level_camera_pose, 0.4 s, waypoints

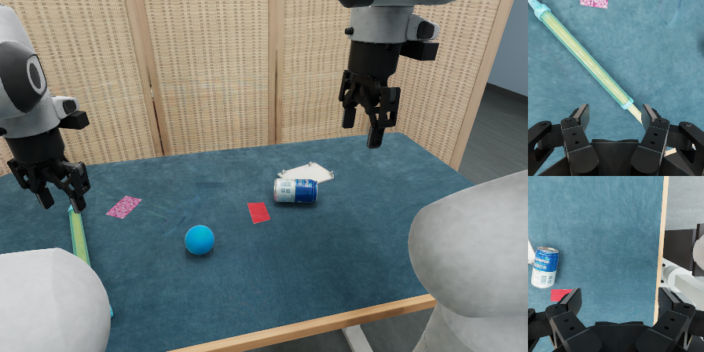R 171 244 528, -1 100 -4, 25 -3 -97, 85. L -379 369 489, 0 100 1, 98 0 -20, 60. Camera 543, 0 53 85, 100 0 0
R543561382499600496525497403085 L405592372500600501598500480060

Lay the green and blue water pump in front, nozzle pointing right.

L396611384500600500593499537060
